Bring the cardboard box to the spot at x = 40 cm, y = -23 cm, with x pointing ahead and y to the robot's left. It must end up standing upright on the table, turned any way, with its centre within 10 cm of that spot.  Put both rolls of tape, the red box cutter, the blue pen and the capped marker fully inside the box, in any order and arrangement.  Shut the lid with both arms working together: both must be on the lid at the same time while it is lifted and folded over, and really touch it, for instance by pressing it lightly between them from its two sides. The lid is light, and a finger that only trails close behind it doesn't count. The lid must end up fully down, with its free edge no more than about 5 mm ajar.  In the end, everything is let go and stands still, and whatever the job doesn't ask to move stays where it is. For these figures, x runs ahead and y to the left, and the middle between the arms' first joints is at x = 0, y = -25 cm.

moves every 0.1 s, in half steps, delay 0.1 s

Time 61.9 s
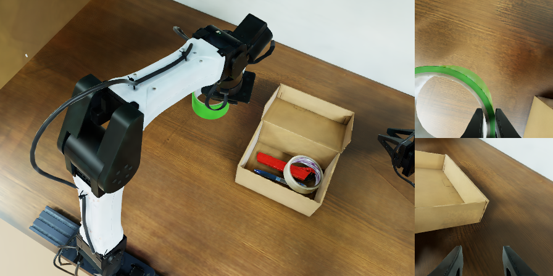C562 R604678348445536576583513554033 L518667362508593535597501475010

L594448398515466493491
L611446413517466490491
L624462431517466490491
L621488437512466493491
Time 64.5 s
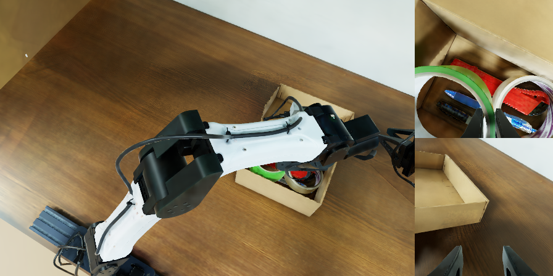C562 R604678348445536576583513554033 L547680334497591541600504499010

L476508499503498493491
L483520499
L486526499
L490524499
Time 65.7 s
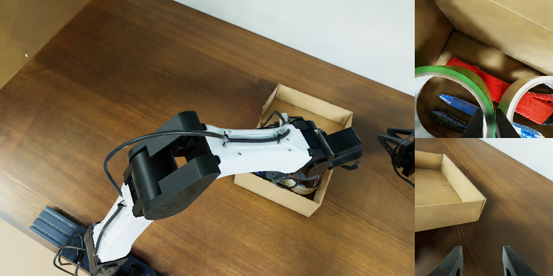C562 R604678348445536576583513554033 L544687333500590543600500499010

L494502499
L497500499
hold
hold
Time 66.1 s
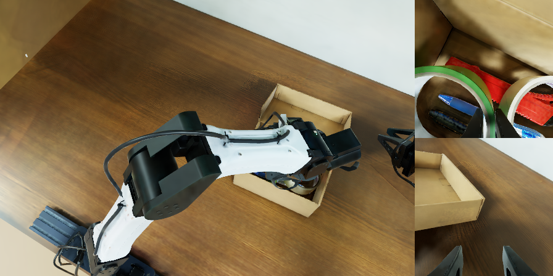C562 R604678348445536576583513554033 L544688333500590543600501499010

hold
L500498500498500501514
L500498500499500498512
L501498502499500498509
hold
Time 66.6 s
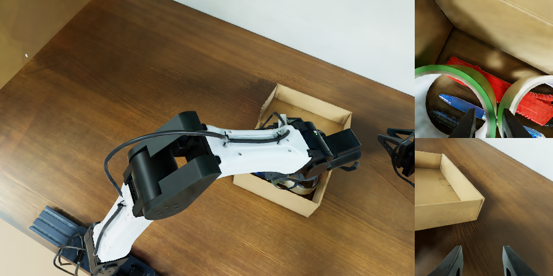C562 R604678348445536576583513554033 L544688333500590543600501499021

hold
hold
L502472499497500499500
L502444499493502500500
L502396511494510490500
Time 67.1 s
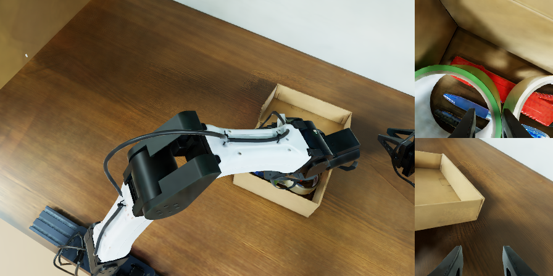C562 R604678348445536576583513554033 L542687333497591541600503500021

L500360523496518482500
L469368549508548467500
L446392568521574454500
L411446573531594462500
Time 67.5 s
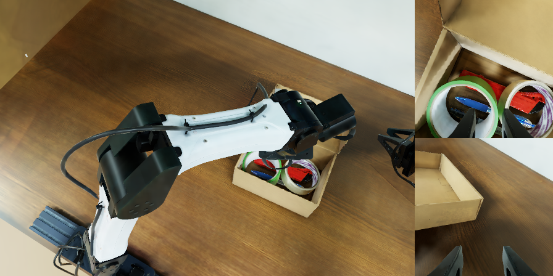C562 R604678348445536576583513554033 L538667342521587544598484487021

L405492567535606474500
L434530564537614480500
L460542562538622477500
L500542568540626469500
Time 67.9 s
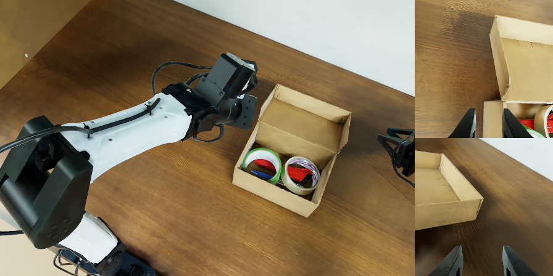C562 R604678348445536576583513554033 L520667362554569547580474446021

L526548573543630462500
L551556572539626460500
L567532579543620452500
L567496564545600451500
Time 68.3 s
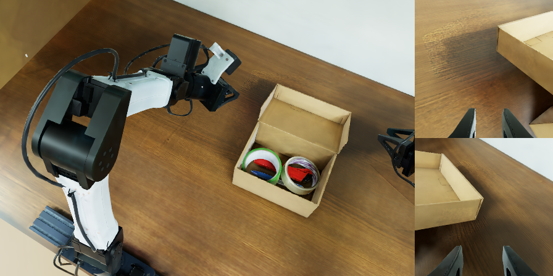C562 R604678348445536576583513554033 L520680379579557523544474414021

L554482542538580455500
L537474510529554466500
L525472499522534475500
L515478491513520483500
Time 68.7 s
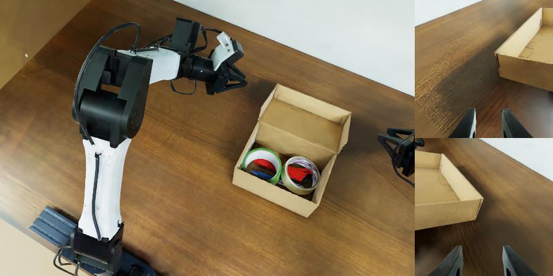C562 R604678348445536576583513554033 L527682388591541501509482402021

L511484495507514489500
L511490498504510491500
L509490499504510491500
L508496498501506494500
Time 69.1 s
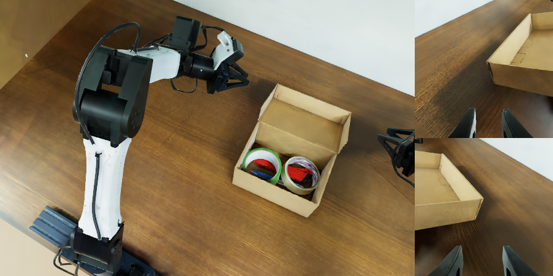C562 R604678348445536576583513554033 L528679388593536497503486401021

L505500497
hold
hold
hold
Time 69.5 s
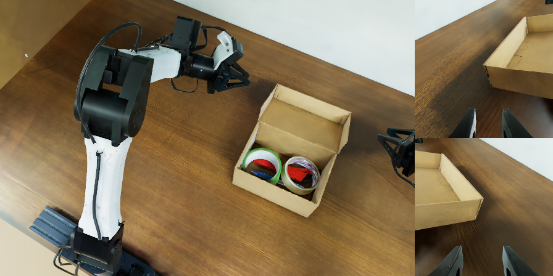C562 R604678348445536576583513554033 L528679387594535496501486401021

hold
R494510509496502493473 L510512501502498508486
R487520517492506486473 L519522500505494516486
R477534528485510476489 L526536500510488527495
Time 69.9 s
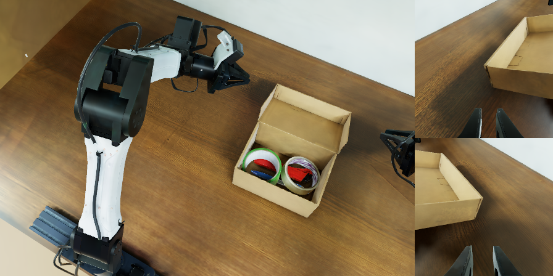C562 R604678349447538576584512553003 L528680388593536497502487401005

R464544536479510470500 L536546494512486535500
R459544537478510469500 L537546491516486537500
R465542531480512468500 L531544493516484537500
R465528524485506476500 L527530486512490528500
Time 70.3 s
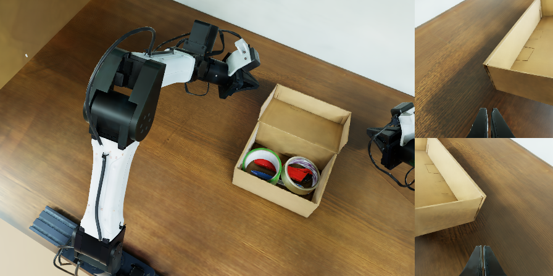C562 R597684354453550573586506551003 L535685386588548501505493400005

R459516518491502485500 L526520477507496519500
R453504512496494493500 L523506469504502510500
R449496508500490500500 L522498463499506503500
R463492504501492502500 L514496470
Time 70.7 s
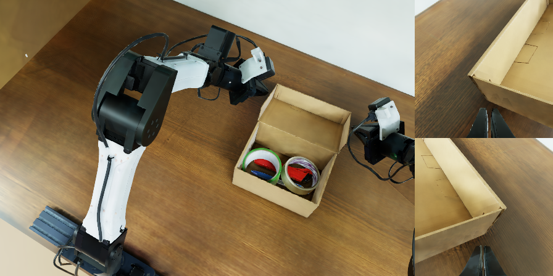C562 R590687357456556570586501552003 L541688383584555503505497400005

R474494500 L506496475
R481494500 L504496479
R480494498 L504496479
R481492500 L504494479
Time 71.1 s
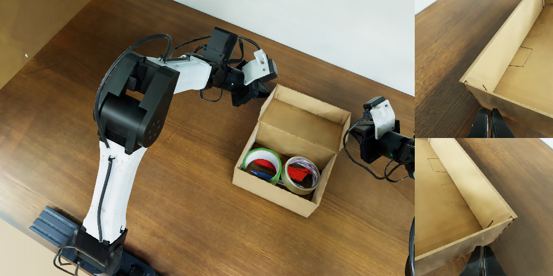C562 R589687357456556570585501553003 L542688383584555502504497400005

R481494500 L504494479
R481492500 L504496479
R481492500 L504490483
R481492500 L506486487
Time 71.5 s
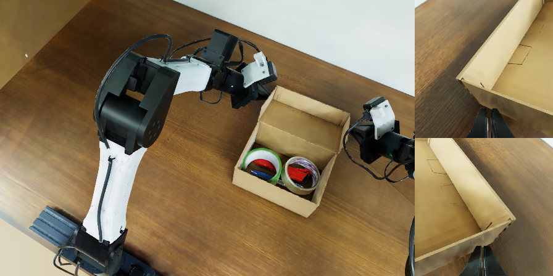C562 R589687357456557570585502553003 L541689381583556502505497400005

R482490502 L506482491
R484490500 L506484491500504496500
R484488500 L507484493500506496500
R485490502 L507484493500506496500
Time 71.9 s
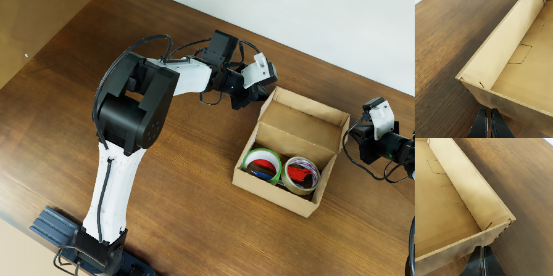C562 R588687357456557570585502553003 L541689381582557503506497400005

R487490501 L509484495501506494500
R488490503 L510486496501506494500
R488492503 L509486495501506494500
R488494503 L509488495501506494500
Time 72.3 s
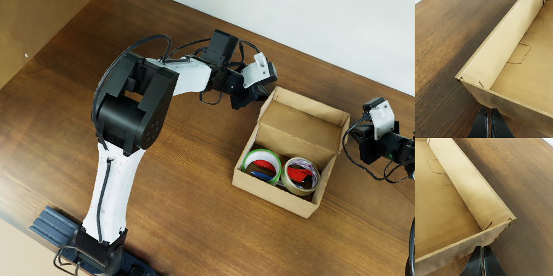C562 R588687357456557570585502552003 L541689381582557503506496400005

R489494502 L510490496501504494500
R489496502 L510490496500504496500
R489496502 L510492496
R489496502 L508492498
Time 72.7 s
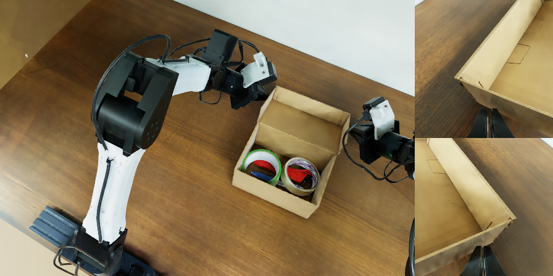C562 R588686357456557570585501552003 L541688381583556502505496400005

R491498501 L508494498
R491498501 L507494496
R491500501 L507494496
R491500501 L507494496
R491500501 L507494496
R491500501 L507494496
R491500501 L507494496
R491500501 L507496496
R491500501 L507496496
R492494502 L508488498503504498500
R493486504503496501500 L509482499
R493474507506496499500 L511470503507502496500
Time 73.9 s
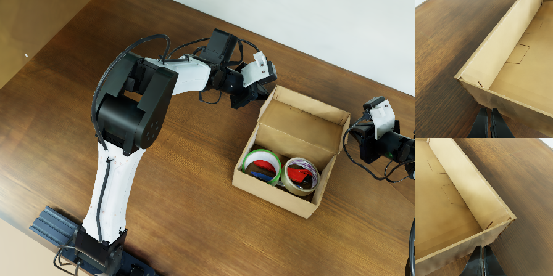C562 R588686357456556570585501552003 L541688381583556502505496400005

R496464509509498499500 L512460504507502493500
R496450509511498498500 L512446504511502491500
R494442509512496497500 L511438503513502490500
R492432502514496496500 L508430498513502490500
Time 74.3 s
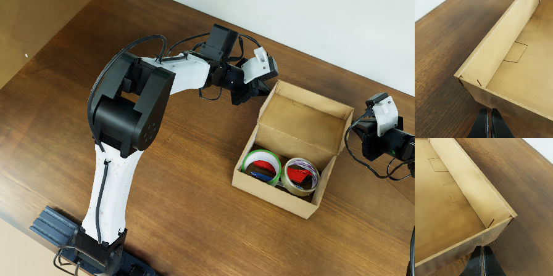C562 R589680358457554572585498552003 L541682382584554504505501400004

R490428499514496496500 L506426491513502490500
R484426489514496496500 L500424481514502492500
R479428478512496497500 L496428470512502493500
R474434465508496498500 L486436455509502495500
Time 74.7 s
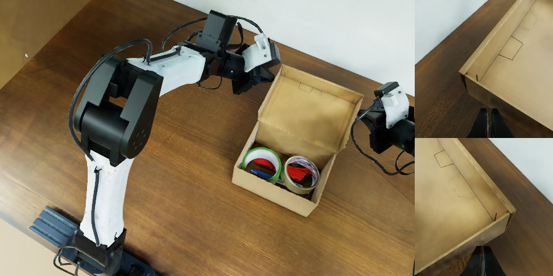C562 R588666356459550577585490552003 L541667381587549509505509401004

R469438458508496498500 L481444446507502496500
R462446446506496499500 L475454433505502497500
R459452436504496500500 L471462426503502498500
R453464428 L467476415
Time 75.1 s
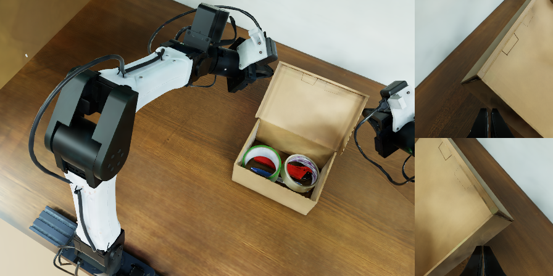C562 R584656349460547579585486551003 L537656374589545511505515401004

R450474423 L463486410500502500500
R447490417498494504500 L463506405
R448504415496494505500 L462520404495504503500
R449526416493494507500 L463544405490504506500
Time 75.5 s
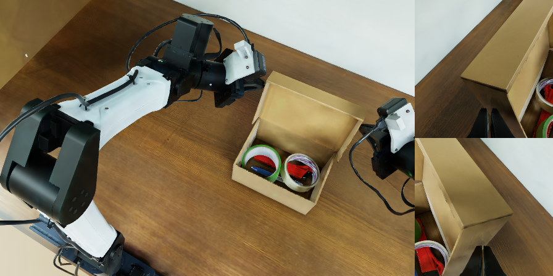C562 R576650333461547579584484551003 L529650358589543512504518402004

R448542419488494507500 L465560409486504508500
R451558427485492509500 L468576414483504510500
R455566434482492513500 L470586420480504513500
R460576442481492514500 L476596430476504515500
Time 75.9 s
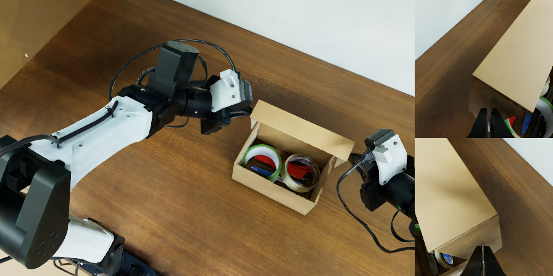C562 R570657320460551576585489552003 L522656345588546509503514401004

R462580450477492516500 L481602439473504517500
R470588462475492517500 L486610450469504519500
R475590471474494518500 L489614455467504518500
R480592482472494519500 L496616463465504519500
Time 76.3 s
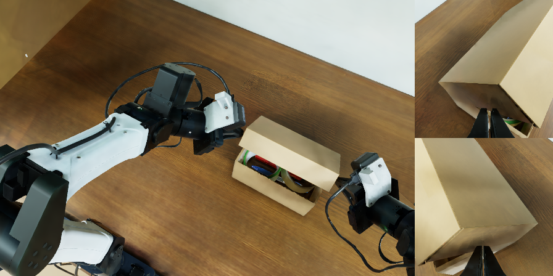C562 R566666314457556571585497553003 L520665340586551506503507400004

R484594489471494518500 L496618467463504520500
R488584496474494518500 L501604471466506516500
R492578498475496517500 L502594473466506514500
R493566500479496515500 L505578474471506511500
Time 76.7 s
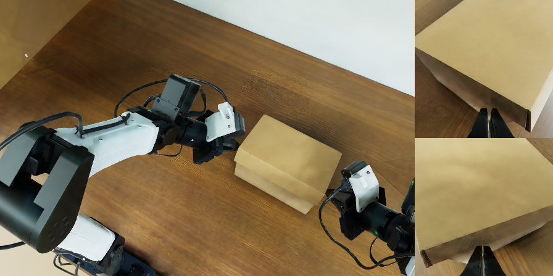C562 R565678312453562563584509553003 L518678339581559500504494400004

R494554501483496515500 L506566475475506508500
R495542503487496513500 L505552478478506506500
R496536505488496512500 L505546481480504505500
R503534501491500512500 L501544486482502504500
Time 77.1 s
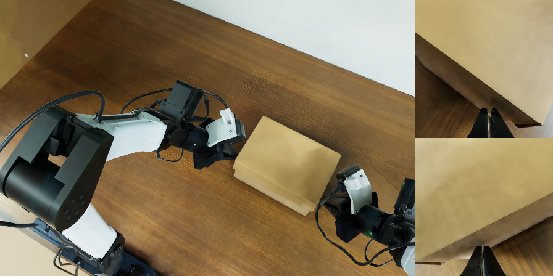C562 R564685312451565558584516552003 L518686338578563495504486401004

R508536498489502513500 L493546488480500505500
R523542488487506513500 L478552495478494506500
R536546483485512514500 L463558501477488509500
R553540475487518510500 L444556508480480510500
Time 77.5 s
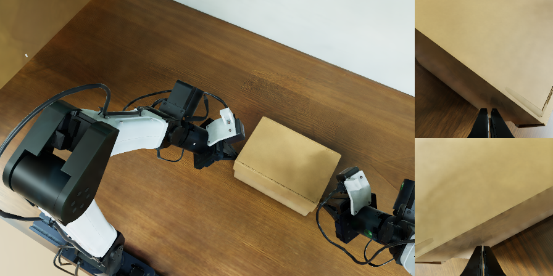C562 R564687311449564557583520552003 L518686338579561492503482402004

R571536466487526506500 L429556518484474512500
R575516466493528500500 L424536521494472513500
R582494469499528491500 L427514531506470513500
R570490480502524487500 L441512527508474514500
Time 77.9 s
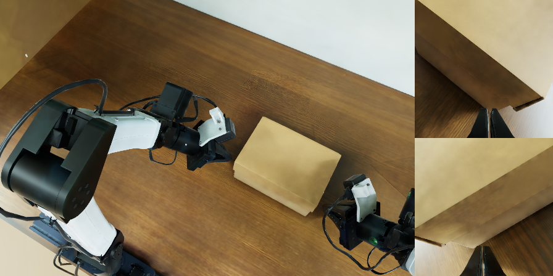C562 R566688308447562558583526549003 L514686337582557492506477403004

R563498487500520488500 L450530521503478517500
R555518487492518491500 L455552518495480519500
R555524487490518492500 L455556518495480522500
R556524489490518492500 L456554520495480522500
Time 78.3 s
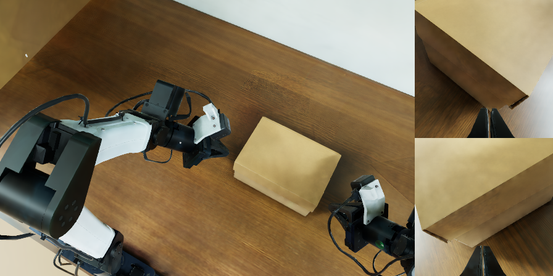C562 R568684307449560562585522548003 L513682338584555495507481402004

R556524489490518492500 L456554520495480522500
R546524491490516492500 L462550519496482521500
R531522493493510493500 L472544515497486518500
R518518496494506494500 L481532511499490514500
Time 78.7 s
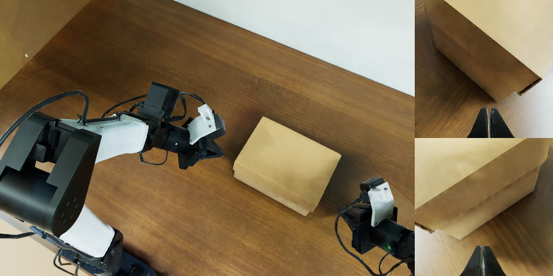C562 R573685307454562564588521543003 L509685339582558498513479403004

R510514496 L488518512502494511500
R503510498 L494508509501496506500
R502506499 L496504505
hold
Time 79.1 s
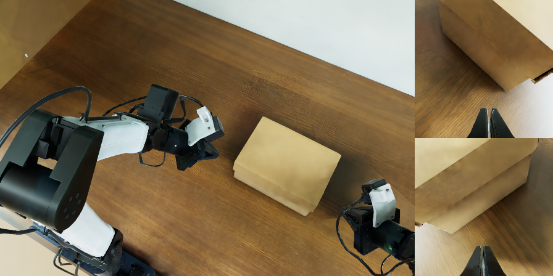C562 R575687306457564563589521540003 L507689340578562501517480404004

hold
hold
hold
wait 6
R506486487501500502540 L486484499500500500540
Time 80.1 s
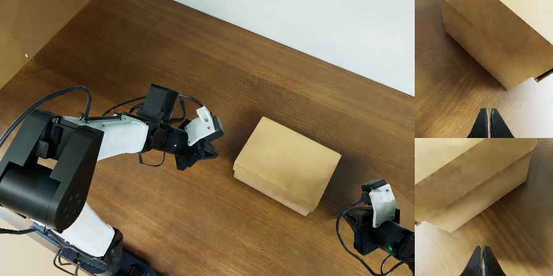C562 R575687306457564563589520540003 L507689340578563501517480404004

R515474474501500502540 L471472499500500500540
R529450459503498501536 L453446503505502497535
R539422457511496495517 L445420513515504493517
R544412476519494489508 L453420519521506492508
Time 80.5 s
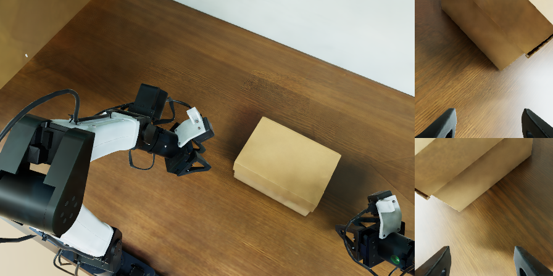C562 R576687297454567558588530536055 L499687337576565497521471407056

R540416492524492485500 L467430518525508492500
R523440503519492486500 L487454513521510492500
R512456509516494488500 L499468510517508494500
R507462512515496491500 L505474509514508496500
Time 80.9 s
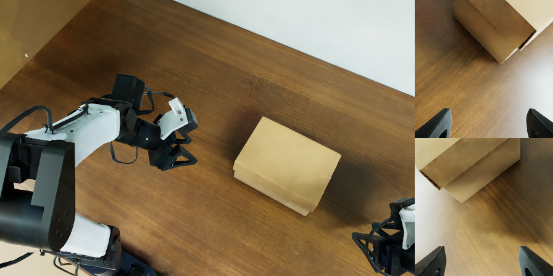C562 R581680294455566560589526538059 L493680338577563500520475405060

R507464512512498493500 L504478507511504495500
R507466512510498494500 L505478509510504496500
R507468512510498494500 L504478510510502496500
R507472512510498494500 L504480510508502498500
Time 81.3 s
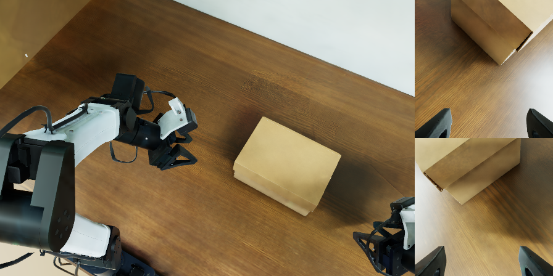C562 R582678294455565562589523540059 L494679339578563500518478404060

R504482507505500497500 L502488503506502499500
R501492502 L501496502
hold
hold
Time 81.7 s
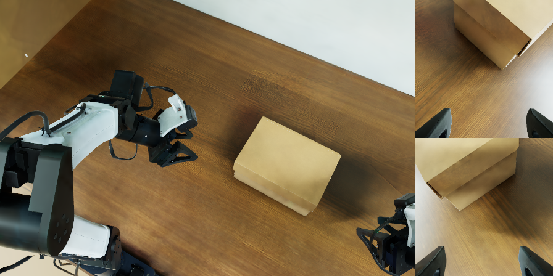C562 R582676295456564563589521541059 L494677340578562501517480403060

hold
hold
hold
hold
